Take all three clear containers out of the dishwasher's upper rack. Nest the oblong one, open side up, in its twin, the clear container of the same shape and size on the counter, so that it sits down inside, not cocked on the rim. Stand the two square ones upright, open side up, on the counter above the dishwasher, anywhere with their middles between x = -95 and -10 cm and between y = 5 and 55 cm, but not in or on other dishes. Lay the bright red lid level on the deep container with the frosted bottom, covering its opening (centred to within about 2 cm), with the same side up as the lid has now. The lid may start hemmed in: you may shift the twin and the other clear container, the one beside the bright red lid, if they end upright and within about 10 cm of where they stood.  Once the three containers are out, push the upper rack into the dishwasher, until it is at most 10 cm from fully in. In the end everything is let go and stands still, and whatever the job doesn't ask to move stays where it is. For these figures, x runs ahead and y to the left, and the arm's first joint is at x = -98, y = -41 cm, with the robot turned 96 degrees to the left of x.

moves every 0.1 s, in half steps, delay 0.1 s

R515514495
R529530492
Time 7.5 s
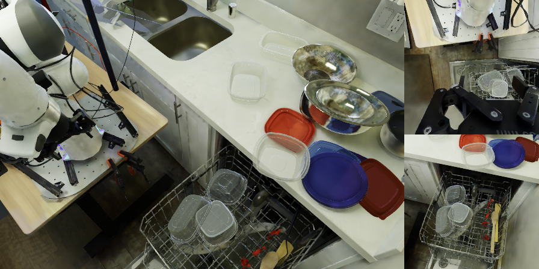C554 R415644346498598521577488563087e350571429

R555558482501504503500
R577582477502510504500
R602608471503524511500
R617624466504536517500
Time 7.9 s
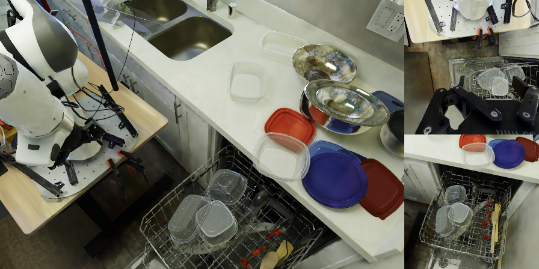C554 R422651343498598520578489561087e354568425

R625634461504548524500
R628638459505556526500
R629634455503562530500
R633628452502564532500
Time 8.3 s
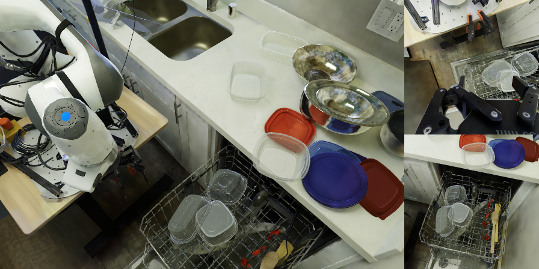C554 R441673338492597521592499539087e373560407

R633626452498566534500
R634624453498568534500
R633626452495568535500
R630628448490566536500
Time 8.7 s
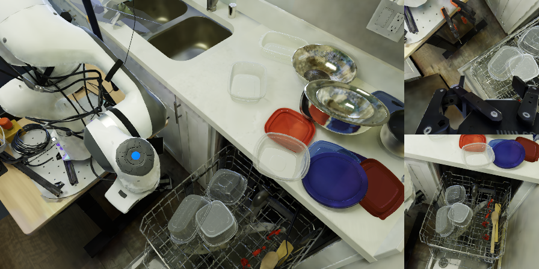C554 R456689334485596523599513510087e393561389

R631632444487562537500
R632636442484560537500
R623646449484556534500
R611654453482552533500
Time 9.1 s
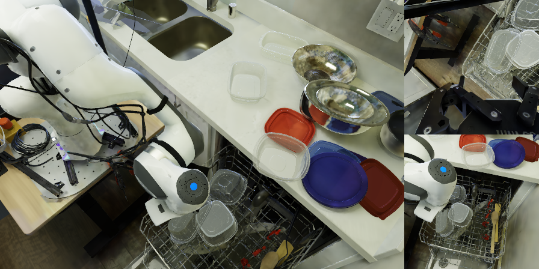C554 R474707328477594523593528478087e414572371

R581658463482544529500
R557658472484536526500
R534644479488524516500
R523628481491514511500
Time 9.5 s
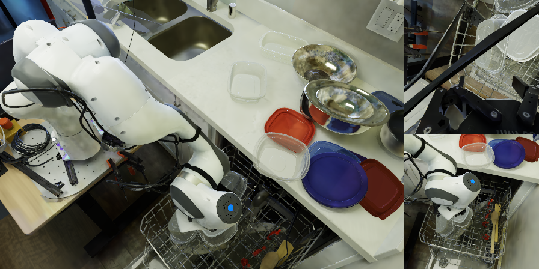C554 R487733326469592523581538455087e432590361

R513608482493508507500
R509592482494504506500
R506572483495502504500
R504556486495502504500
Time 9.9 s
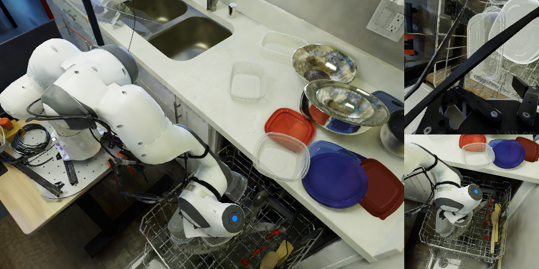C554 R488748325468592523579539453087e439601358

R504534486
R503516488
R502506489
R499500490
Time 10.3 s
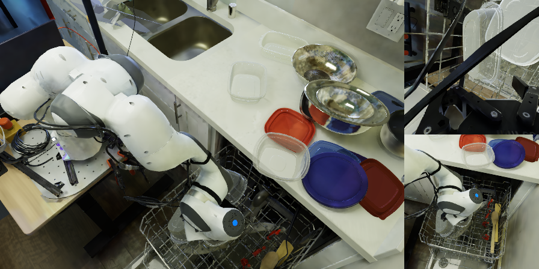C554 R489753325468592523579539452087e440606357

R498500492
R496500491
R497502493
R498502496
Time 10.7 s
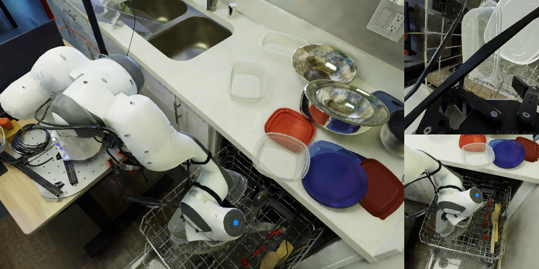C554 R489752324467592521578539451087e441606357

hold
hold
hold
hold
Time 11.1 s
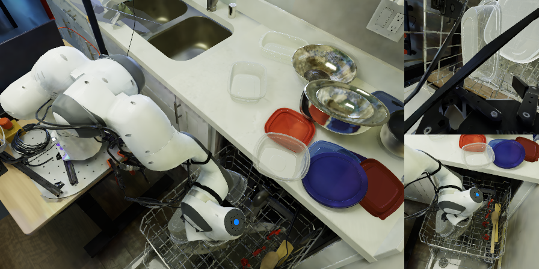C554 R489753324467592521578539451087e441607357

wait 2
R495512504
R491526506
R488542509498500499500
R487552511
R488554509
R487552511
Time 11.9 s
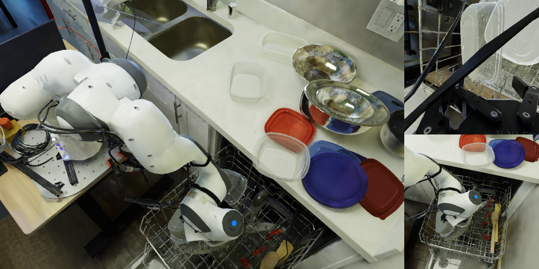C554 R487758325466592521578540451087e442609356

R489542507496500500500
R491532506
R495524504
R495522504
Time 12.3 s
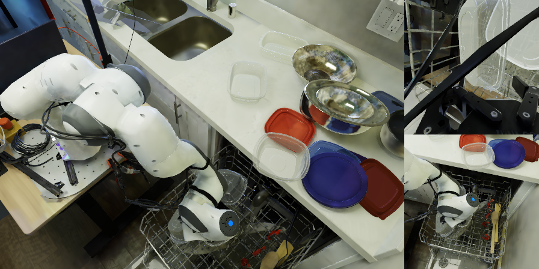C554 R485765326466592520577540451087e444613356

R495520504
R493522503
R491520504
R490520505
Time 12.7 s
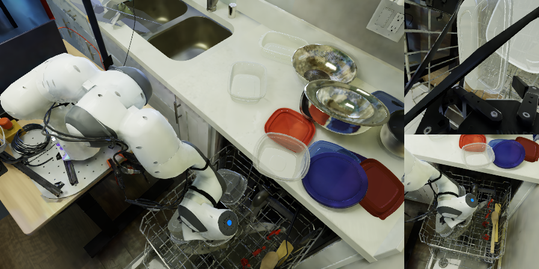C554 R484767327465592520577540451087e444614356

R489518507
R488518509
R486516508
R485516509
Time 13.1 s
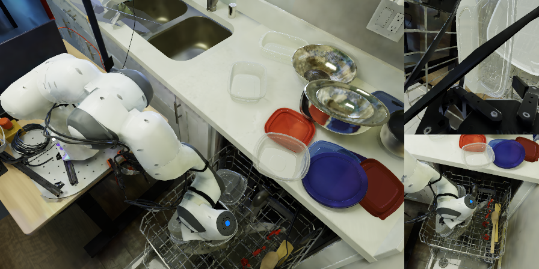C554 R483771327465592520577540451087e445616356

R488510509
R490506508
R492502505498500496460
R492500505498500496460
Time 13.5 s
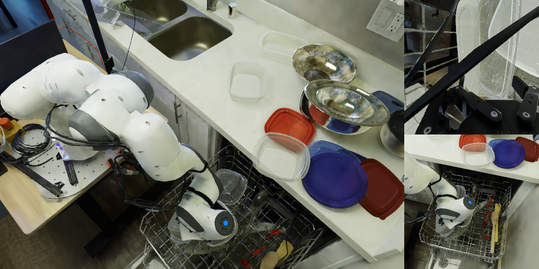C554 R482772328466592520578539451085e445617356

R492498505498500499460
R493494503500500500460
R496492502500500500460
R496494502500500500460
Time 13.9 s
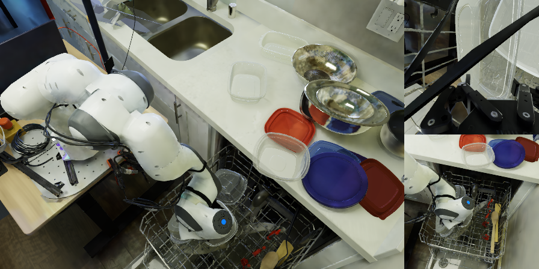C554 R482773328466592519578539450068e445616356

R498476503500500500460
R499458502
R501440503
R502426501
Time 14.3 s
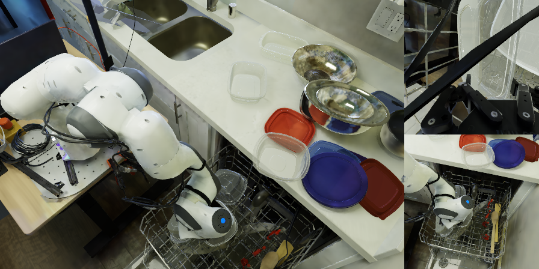C554 R481770328467592519578538450066e444614356

R499400502502500501460
R495380504503500502460
R492374505503500502460
R491376506
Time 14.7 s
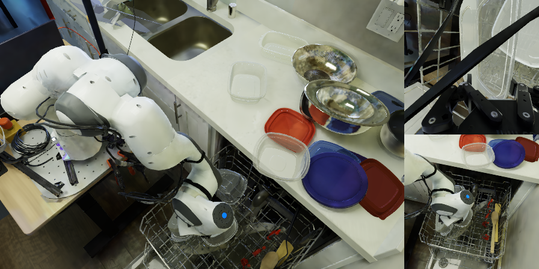C554 R482758328468593518578537450064e441605359

R490400508
R490422508
R493454507
R494476506
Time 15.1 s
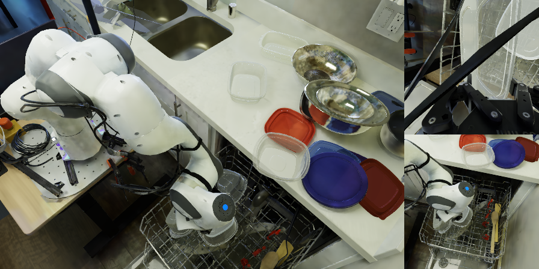C554 R482744328468593518578537450064e437595362

R497490505
R498494503
R502494501
R503494499
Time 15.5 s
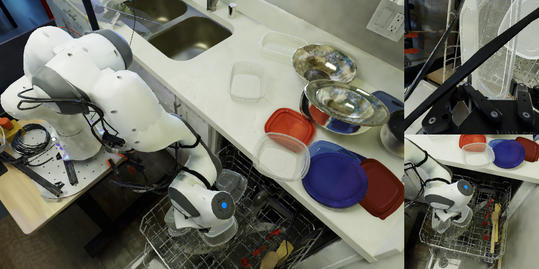C554 R481743328467593518578537450064e436593362

R504494500
R506494499
R508496498
R508498498
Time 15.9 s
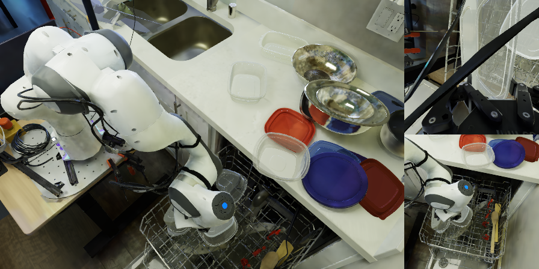C554 R480742329466592518578538450063e436593362

R507500500
R504502500
R502504501
R502504501
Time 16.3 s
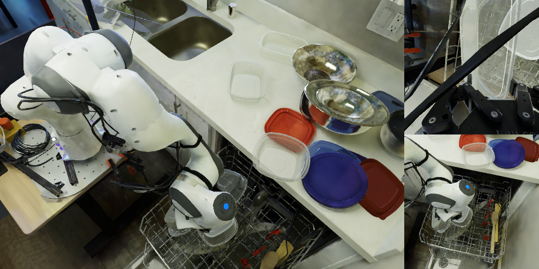C554 R481741328467592519578538451063e436593362

R500504500
R500504500
R502484504
R506462506
R513418510
R515378514
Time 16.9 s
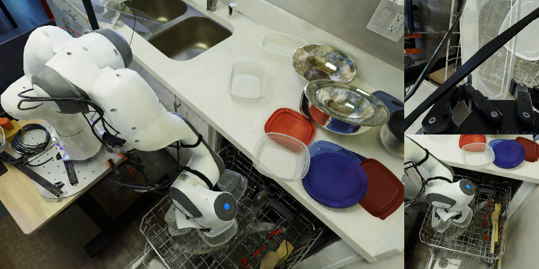C554 R482739329466592520578539451063e434591364

R521330520505496496490
R520300524510492492490
R522286530518482485490
R521286534527474479490
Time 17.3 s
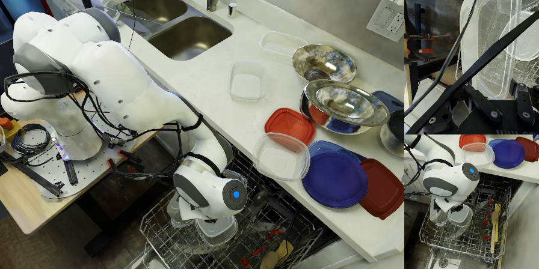C554 R487713331468592523581540456063e427581369

R525300548533468473490
R527316556538464469490
R535340573540462466490
R541358586540460461490
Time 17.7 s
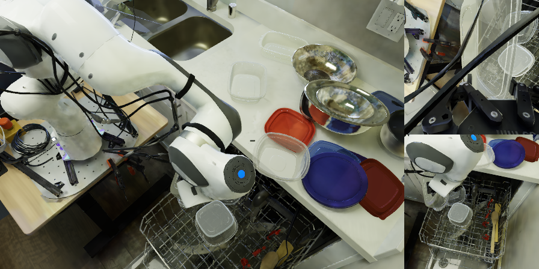C554 R492683340476590536592533480063e417572375

R549384603540458459490
R552404614539458456490
R555428625538460453490
R556444631538460450490
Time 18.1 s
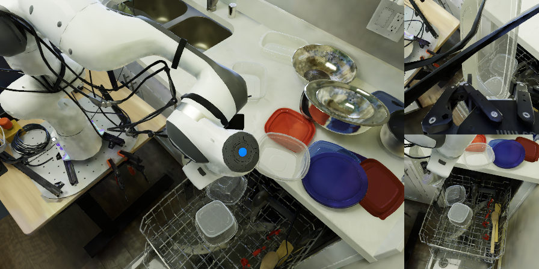C554 R501666359487584552599511507063e413568379

R554464634537462448490
R549478638533464445490
R546488639532466444490
R547494637528470440490
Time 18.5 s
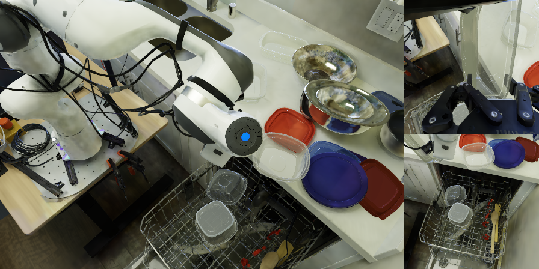C554 R511659379495575567595483526063e412567381

R551496639524474437490
R551498639523478436490
R551498642520480437490
R551498642518484436490
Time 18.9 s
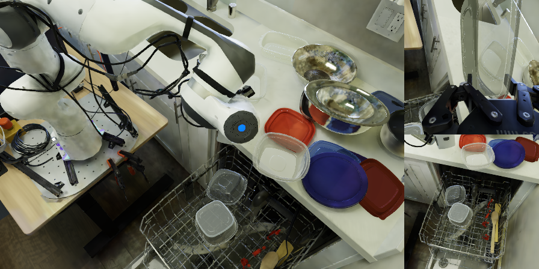C554 R520656403506560580578447534063e413567384

R541498647515486437490
R532500651514490436490
R496500655510494438490
R466500655509496440490
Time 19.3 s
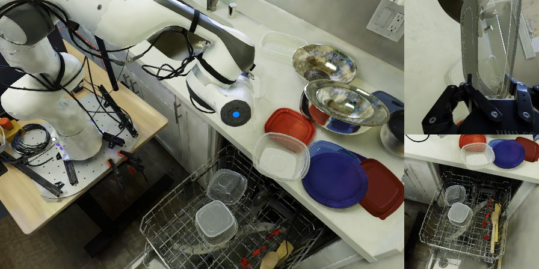C554 R529652432517541589546416530063e412566389

R419500647504500444490
R383500637501502449490
R366518619496506457490
R358536605490508466490
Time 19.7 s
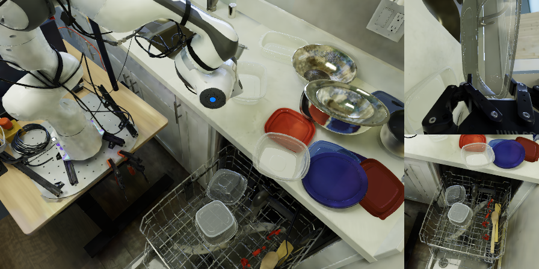C554 R521648456523526594521405522063e407564395

R386580571487510483490
R417614543485510493490
R454626514486508501490
R480624497491506504490
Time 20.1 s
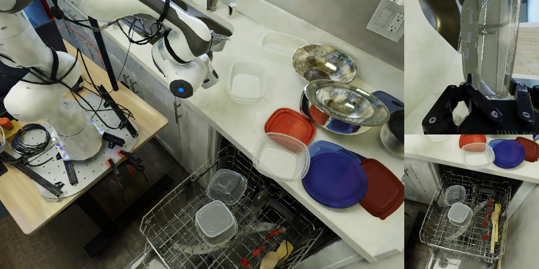C554 R505658471529524593508403523063e400561402

R495606492492504505490
R502592492494504506490
R503580495494504506490
R506570494494504506490
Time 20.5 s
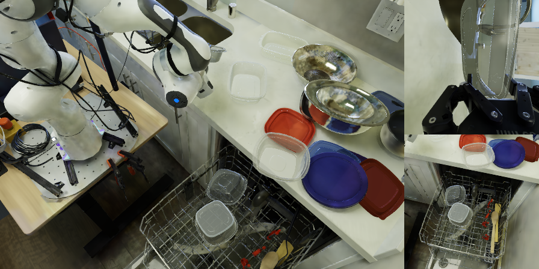C554 R503669471529525592508403523063e406563400

R506562494492502505490
R506560494492502505490
R504546493492502505490
R504536493494502506490
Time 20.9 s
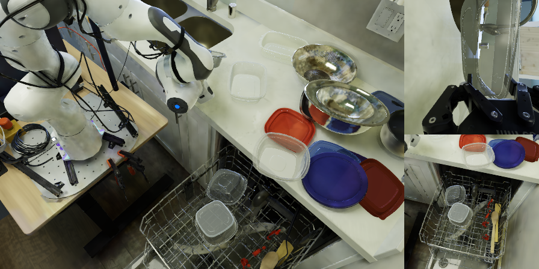C554 R504675471530525592508403523063e412565398

R502526492494502506490
R502520492492502505490
R501520491492502505490
R499520490492502505490
